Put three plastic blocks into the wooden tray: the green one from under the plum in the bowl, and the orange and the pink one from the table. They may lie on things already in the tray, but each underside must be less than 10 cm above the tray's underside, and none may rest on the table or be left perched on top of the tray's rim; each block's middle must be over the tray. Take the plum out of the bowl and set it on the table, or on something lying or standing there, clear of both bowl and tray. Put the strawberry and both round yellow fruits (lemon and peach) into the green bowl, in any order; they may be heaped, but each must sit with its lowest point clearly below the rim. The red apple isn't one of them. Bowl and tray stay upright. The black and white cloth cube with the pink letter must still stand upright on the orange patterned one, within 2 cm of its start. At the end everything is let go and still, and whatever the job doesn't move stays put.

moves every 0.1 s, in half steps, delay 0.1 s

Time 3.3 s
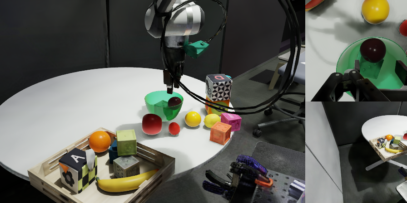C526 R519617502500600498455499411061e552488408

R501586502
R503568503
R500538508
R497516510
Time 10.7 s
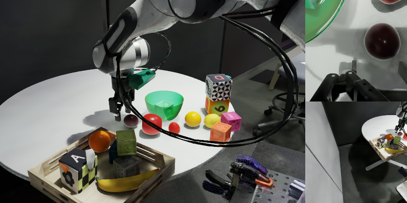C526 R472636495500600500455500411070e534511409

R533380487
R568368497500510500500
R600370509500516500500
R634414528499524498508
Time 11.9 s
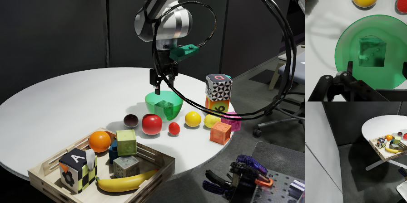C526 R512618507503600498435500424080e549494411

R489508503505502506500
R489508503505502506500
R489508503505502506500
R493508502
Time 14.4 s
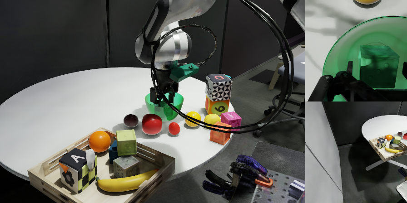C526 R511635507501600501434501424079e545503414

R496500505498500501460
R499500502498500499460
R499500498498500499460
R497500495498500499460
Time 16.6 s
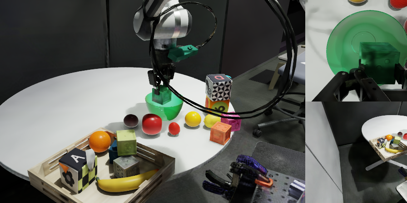C526 R507611502498600499435498424048e549488406

R482386317502498494490
R481408306
R481430304
R483442307502500499490
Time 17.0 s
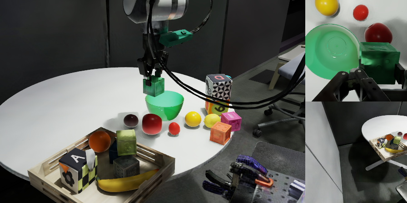C526 R499597478500600498437498422048e553474391

R479454312
R474462317508498502490
R469472319508498502490
R464478320508498502490
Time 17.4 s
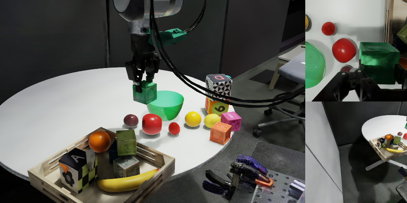C526 R491593449502600496439498421048e558465378

R461486323507500504490
R460490327507500504490
R460498327507500504490
R459502329509498505490
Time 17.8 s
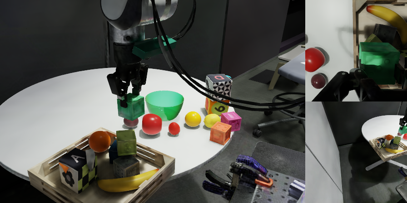C526 R483593426502600496440498420048e561462370

R459508329509498505490
R459514331507498504490
R462532340507500506490
R463548351507500506490
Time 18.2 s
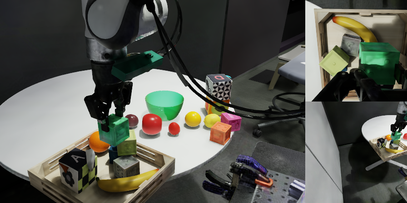C526 R474596400502600497442499419048e559461365

R481594404507500506490
R493636452505502504490
R502658492505502504490
R505662510506504502490
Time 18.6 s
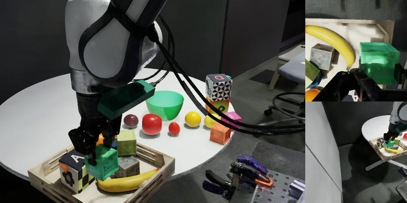C526 R471611386501600498443499418048e551465364

R508634509506502502490
R508602507
R505564506505502504490
R502538507505502506490
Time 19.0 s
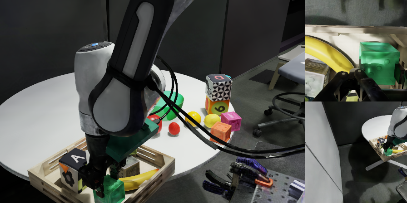C526 R474632386503600498442500418048e538473368

R498514508505502506490
R496500507505502506490
R493494508505502506490
R493492508505502506490
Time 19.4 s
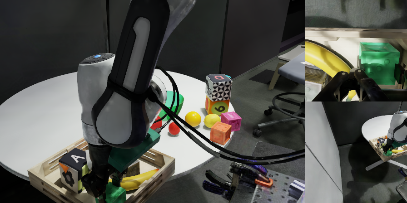C526 R474634386502600498442500418048e536475369

R496492507505502506490
R498492508505502506490
R500494506
R505496504
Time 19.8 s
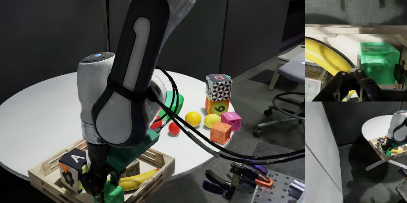C526 R473633387500600499442500419048e536475369

R508498500502500501515
R507498496500500500515
R506498495500500500515
R503496497500500500509
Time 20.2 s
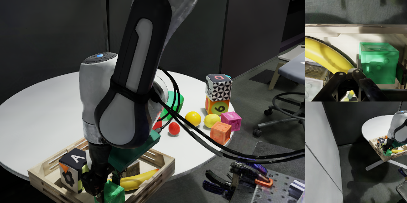C526 R474634387500600500441500419063e536475369

R501496496
R501496498
R500494500
R502496501
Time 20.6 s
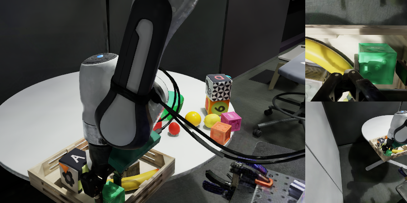C526 R474633387500600500441500419063e536475368

R502496501
hold
hold
hold
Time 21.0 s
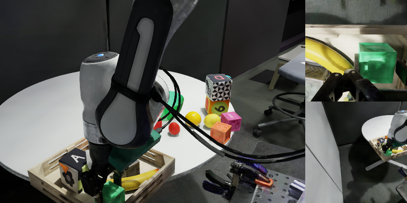C526 R474633387500600500441500419063e537474368

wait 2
R513476500
R525452499
R556436529500506500500
R583428558499512498500
R610434592499518498500
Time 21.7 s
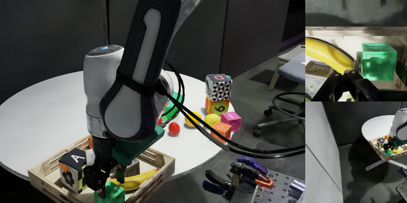C526 R480626392500600501438501422063e544470368

R625444613498520499500
R632458623498520499505
R633468621498520501505
R629474620496522501507
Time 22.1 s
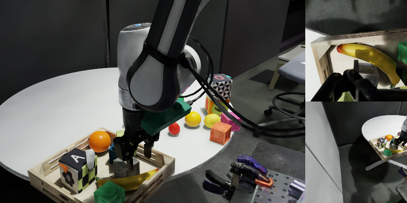C526 R499620411501600501429501430068e555464371

R625478619496522501500
R623482620498520501507
R623486620498520501500
R622490622498520501507
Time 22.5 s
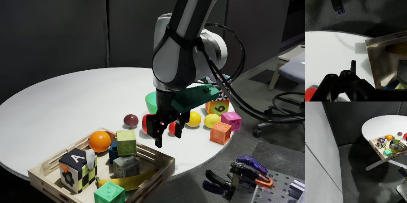C526 R516618427501600501421501438075e562462375

R621492624498520501500
R621494626498520501506
R617496631498522501500
R616500637498522501507
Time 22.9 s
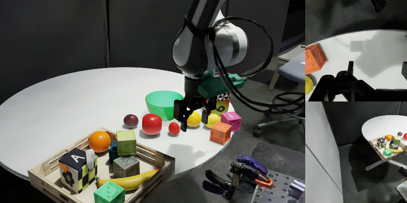C526 R539616447500600501413501451082e568462381

R616506641498520501500
R620516644498520501500
R621524647496520499500
R618534642496518499500
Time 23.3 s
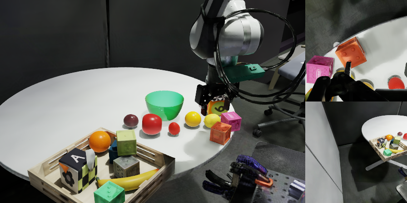C526 R558615465500600501407500462085e571465388

R611538638496518499500
R588546616496514499500
R569552598496510499500
R536546567
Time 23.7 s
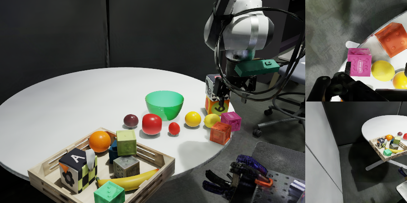C526 R572618478501600501404501471085e572469395

R514538544
R500528529
R494520521
R494516519
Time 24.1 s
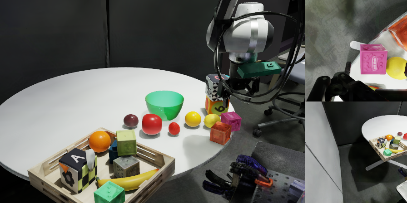C526 R574620482502600501404502472085e571472400

R495516517
R495516515
R499514510
R502510507
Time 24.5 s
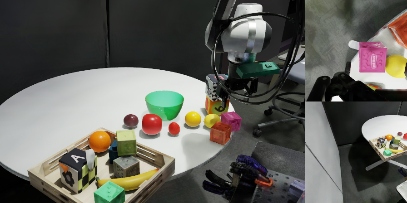C526 R573622483501600500404501471085e570474402

R501504502
hold
R501494498
R499494498
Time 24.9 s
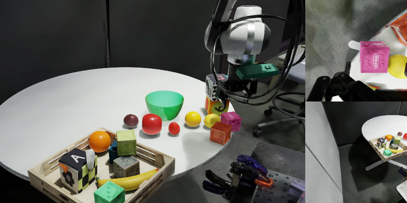C526 R573623484501600500404500470085e570475403

R499494496
R499494496
R499494496
R499494496
R499494496
R499494496
R499520502
R498546508499498502500
R499566502
R504582501
R509580505
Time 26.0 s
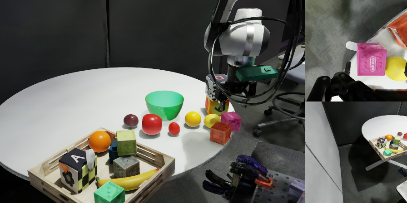C526 R572627482498600498405498470085e570476405

R508574509505498497500
R506554514506498495500
R506536516505498497500
R505524518
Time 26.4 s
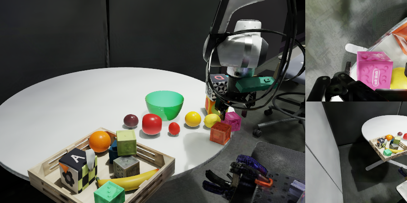C526 R573634481499600498405498469085e570480409

R504518520
R505514518505500497460
R506512516505500497460
R505514512503500497460
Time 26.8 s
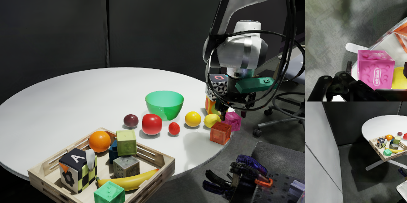C526 R573634482499600499405499469068e570480409

R503512509503500497460
R503512509503500497460
R503512509502500499460
R503512509502500499460
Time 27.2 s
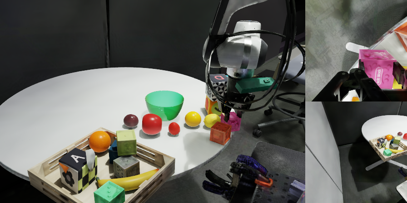C526 R573634482499600499405499469048e570480409

R503512509502500499460
R503512509502500499460
R503512509
R503512509
R503512509
R503512509
R503512509
R503512509
R504486499
R505462489
R503412489
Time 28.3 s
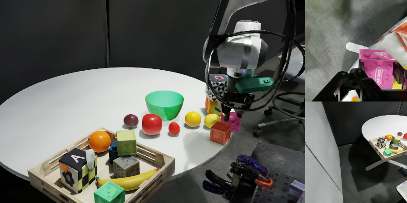C526 R573633483499600500405499469048e570478407

R502366486
R479328466499496498490
R454308444496494499490
R415324414496490501490
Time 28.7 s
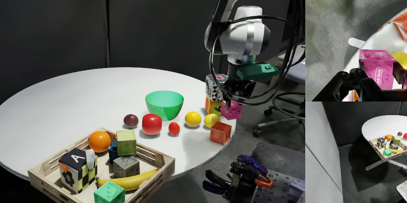C526 R572617486500600502406501467048e571472399

R390350392496488501490
R373390372496484501490
R369420365494482498490
R369446360495480496490
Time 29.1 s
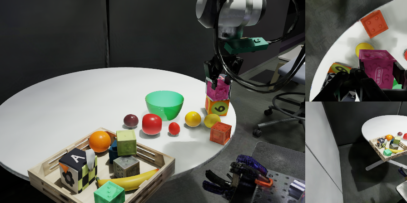C526 R552598475498600502409499458048e574462383

R370462363497480497490
R374476362497480495490
R378484363497480495490
R385494361497478495490
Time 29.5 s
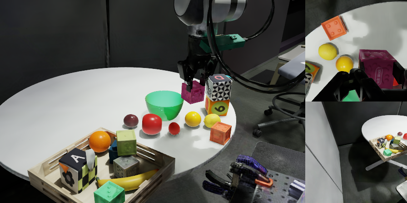C526 R529595458498600500415499448048e575459374

R390500358499478496490
R395506356501478496490
R400512353501478496490
R405518350503480497490
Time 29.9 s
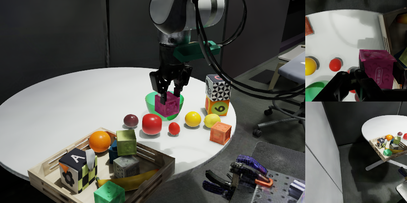C526 R506597435499600498423498436048e571459369

R407522349503480497490
R411528350505480497490
R413536351505480497490
R417546352503480497490
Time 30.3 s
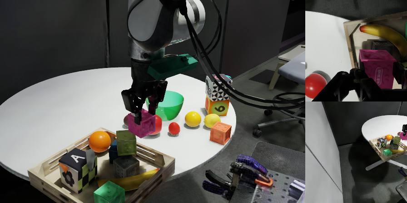C526 R491600415498600498431498428048e567459367

R418554354504480495490
R427558367504482495490
R431560381504482495490
R455562420503488497490
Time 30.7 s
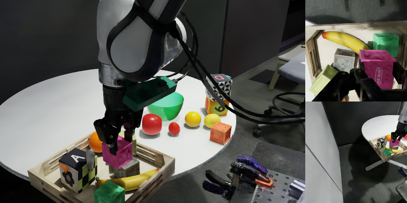C526 R478609390499600498440498420048e558462366

R479564452505494497490
R499556481
R509546497
R510526501
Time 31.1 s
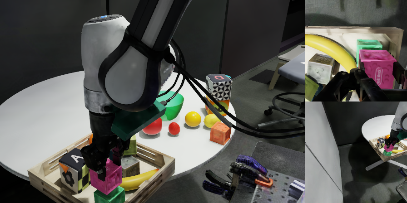C526 R476617385499600498442498419048e551465366

R509512505
R507502504
R507496506
R507496504
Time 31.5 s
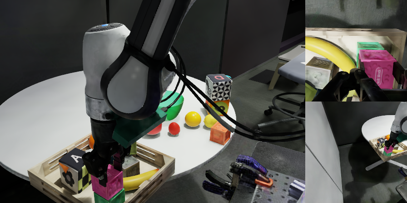C526 R476619385499600498442498419048e549466367

R507496504
R506496502
R506496500
R504496499501500498526
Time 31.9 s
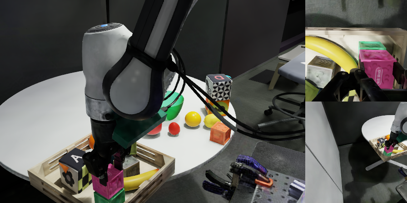C526 R476619386500600500441500419048e549466367

R504498499501500498526
R504498499501500498526
R504498499498500499519
R504498499498500499510
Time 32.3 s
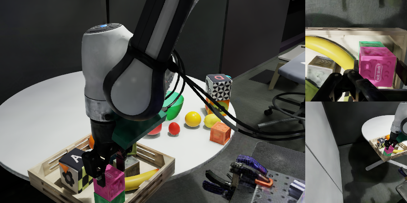C526 R476619386500600500441500419072e549466367

R504498499
R504498499
R504498499
R504498499
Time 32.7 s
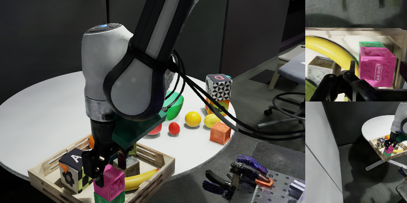C526 R477619386500600500441500419073e549466367

R504498499
hold
hold
R501500496
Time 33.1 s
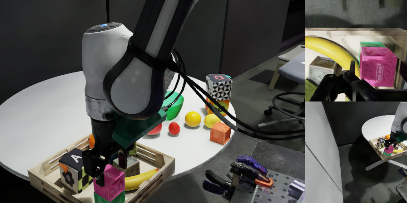C526 R477618386500600500441500419073e550466367

R501500496
hold
hold
hold
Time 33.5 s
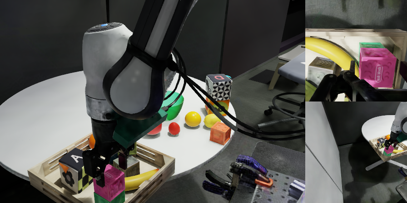C526 R477618386500600500441500419073e550466367

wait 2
R513478506
R528458511
R546440543500498500500
R559428574
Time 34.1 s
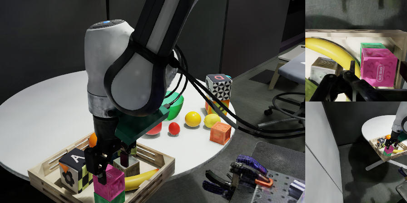C526 R479615387500600499442499419073e554464366

R571436611502496501500
R579448634
R583466648
R580480651500496500500
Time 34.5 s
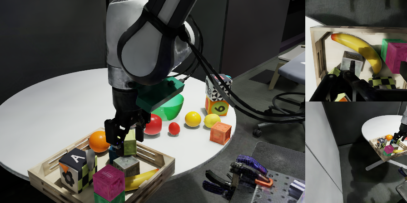C526 R490606406500600500443500418073e563460367

R577492653500496500506
R573498653500494500506
R570504657501494498508
R569508661
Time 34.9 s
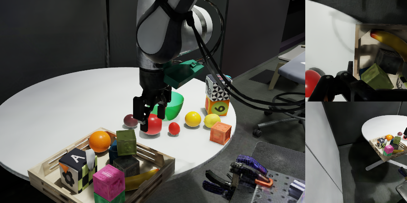C526 R506604430499600500445500417081e568460371

R568516662501496498505
R570524665
R571532667499496498500
R570536669499494496500
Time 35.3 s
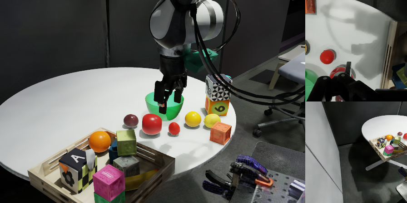C526 R518604452498600500446499416085e568462379

R572538672499494496500
R571542674499494496500
R569542667
R566544662
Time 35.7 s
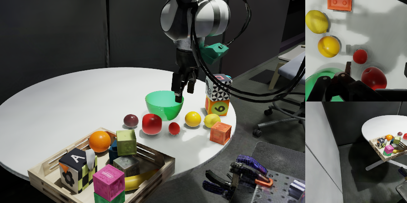C526 R531607474499600500448499415085e567467389

R555542638
R542540617499496496500
R521534582
R507528554
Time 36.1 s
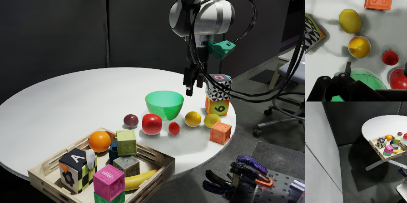C526 R538609487499600500449499414085e566471397

R496524534
R495520524
R496518520
R497516518
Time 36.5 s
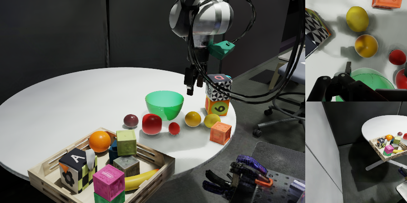C526 R538610490499600499449499414085e565474400

R498514512
R500508508
R503502503
hold
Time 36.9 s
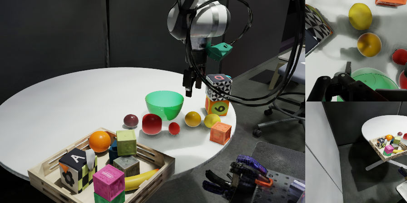C526 R537613491500600499450500414085e564475401

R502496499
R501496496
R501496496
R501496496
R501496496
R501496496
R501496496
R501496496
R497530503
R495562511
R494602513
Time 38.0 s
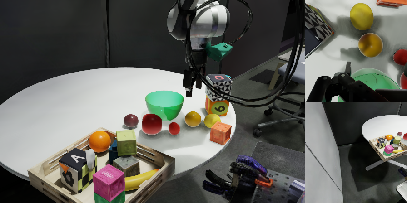C526 R538615491501600499449499414085e562478404

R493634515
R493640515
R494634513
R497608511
